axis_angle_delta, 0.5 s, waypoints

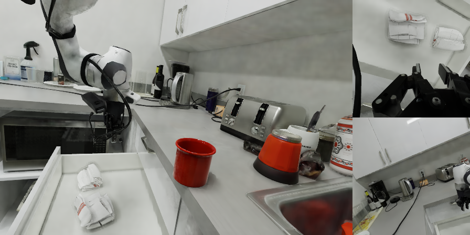R 673 46 -56, 9 12 -99, 40 90 14, 40. Camera 128 -400 222, 92 31 -23, 35 -92 16

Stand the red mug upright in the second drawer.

position: -5.7 -10.1 17.2; rotation: -0.23 0.13 0.96 26.2; gripper: 4.0
